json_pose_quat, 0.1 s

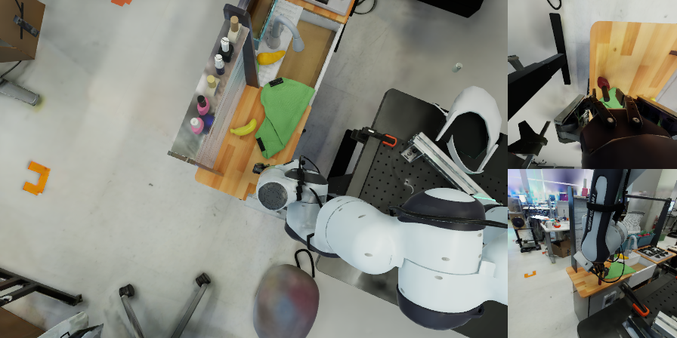R 543 80 72, 2 -24 -97, 100 10 0, 47. Camera 584 162 1259, 2 -5 -100, -91 -42 0
{"arm": {"position": [0.543, 0.080, 0.072], "rotation": [0.090, 0.668, 0.735, -0.080], "gripper": 0.047}}

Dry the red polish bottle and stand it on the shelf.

{"arm": {"position": [0.542, 0.080, 0.072], "rotation": [0.090, 0.667, 0.735, -0.081], "gripper": 0.042}}
